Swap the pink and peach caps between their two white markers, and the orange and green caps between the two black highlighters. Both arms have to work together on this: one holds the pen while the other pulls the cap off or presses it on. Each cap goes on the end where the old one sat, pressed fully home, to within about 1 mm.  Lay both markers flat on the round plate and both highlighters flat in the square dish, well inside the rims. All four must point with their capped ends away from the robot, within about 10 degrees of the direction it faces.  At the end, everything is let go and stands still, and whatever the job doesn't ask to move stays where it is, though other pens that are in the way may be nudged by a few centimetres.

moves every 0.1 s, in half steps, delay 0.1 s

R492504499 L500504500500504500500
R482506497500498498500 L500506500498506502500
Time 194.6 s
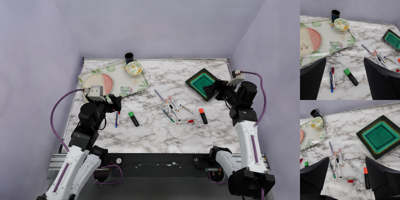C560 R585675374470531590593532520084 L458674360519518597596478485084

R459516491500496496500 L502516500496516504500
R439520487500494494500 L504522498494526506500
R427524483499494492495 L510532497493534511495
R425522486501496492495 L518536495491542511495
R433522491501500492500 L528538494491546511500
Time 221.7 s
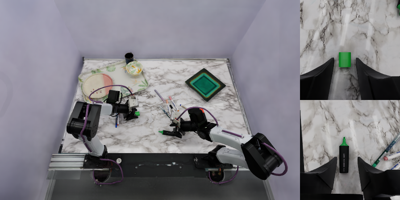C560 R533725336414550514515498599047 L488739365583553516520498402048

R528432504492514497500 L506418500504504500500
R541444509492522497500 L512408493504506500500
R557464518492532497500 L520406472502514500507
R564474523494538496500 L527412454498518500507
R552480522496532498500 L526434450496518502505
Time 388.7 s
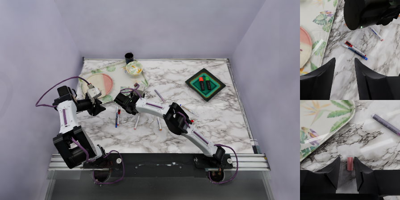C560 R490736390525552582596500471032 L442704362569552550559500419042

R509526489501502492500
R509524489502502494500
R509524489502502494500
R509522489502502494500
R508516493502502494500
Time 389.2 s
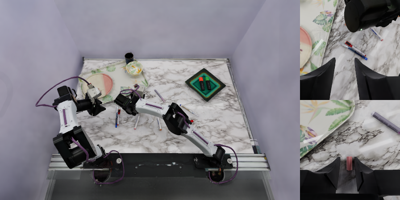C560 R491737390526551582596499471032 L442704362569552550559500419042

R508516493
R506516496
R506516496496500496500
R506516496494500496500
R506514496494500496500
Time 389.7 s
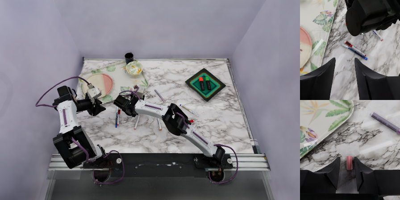C560 R491737389527548583595499469032 L442704362569552550559500419042

R506514496494500496500
R504514496494498496500
R504514498494498498500
R504514498494498498500
R504514496494498498500
R502512494494498498500
R502512494
R502512496
R502510496
R502510496
R502510496
R502510496
R502512496
R502508494
R502504494
R502504496
R502504496
R504504496496498498468
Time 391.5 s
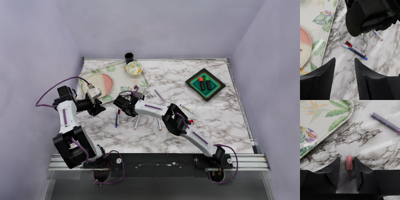C560 R491737389527548583595499469032 L442704362569552550559500419042

R502504496496498498468
R502504496496498498481
R502504496496498498489
R502504496496498498489
R502504496496498498489
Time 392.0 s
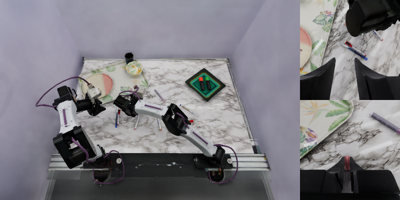C560 R491737389527548583595499469012 L442704362569552550559500419042

R502500496
R502496496
R502482496
R502468496
R502444496
R502422498
R500396502
R497372508506498506490
R501360510513490509490
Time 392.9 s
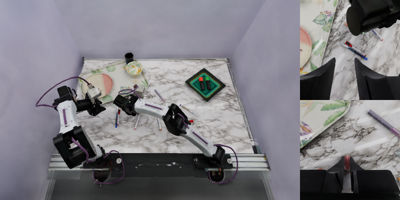C560 R492735386529554579595491471012 L442704362569552550559500419042

R507362508515482509490
R516368501517470513490 L508502497500496500500
R504354506522462524490 L516504497500492500500
R486356521526470532490 L514502499500492500500
R463364537531482536490 L507498508
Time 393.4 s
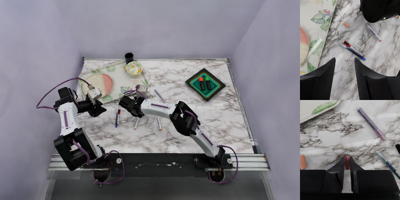C560 R501732380522559577597480488012 L444705361568552551561498421042

R466382535529478536490 L521504510502488504500
R493404515524466528490 L541516507502482504500
R512404503522458526490 L566520503502472504500
R499376514527456534490 L569510513506462506500
R470362530531470540490 L538500527506464504500
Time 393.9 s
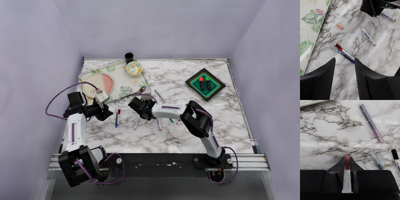C560 R507732376503563577598483511012 L456709356565554554565498424042

R462370533531476538490 L519496537506462502500
R470384524529474534490 L523498538504456502500
R493400513524468528490 L546512529504454502500
R501396510524468528490 L560510522506456502500
R495382516524466532490 L554498530512446501500
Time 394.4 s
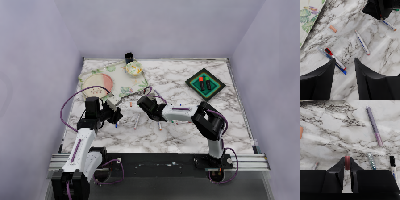C560 R508730374486564575595488528012 L466713354557557560574497432042

R487378517527464534490 L549496538512436501500
R487384515526464532490 L547498539514438501500
R493390511526460532490 L547502539514434499500
R496392506526456532490 L543504543516430497500
R491392511526464530490 L531500542516440495500
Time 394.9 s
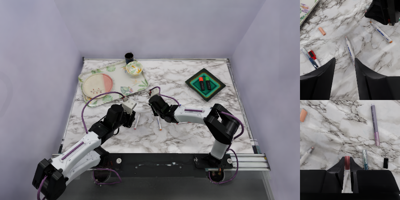C560 R514728371467566568587494548012 L480717352542559569585501447042

R491390509528460530490 L527500540519446493500
R490390507528454532490 L525494542523450488500
R504396500526448530490 L525496538525460488500
R512396499526444530490 L522506530519472489500
R508394497528442530490 L506498532519478489500
